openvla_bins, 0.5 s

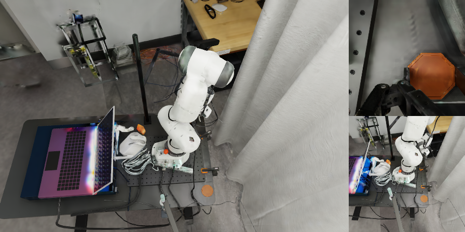R 82 38 1514, -31 53 79, -25 -85 47, 64. Camera 1351, 0 -49 -87

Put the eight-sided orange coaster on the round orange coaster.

128 115 103 128 128 128 64
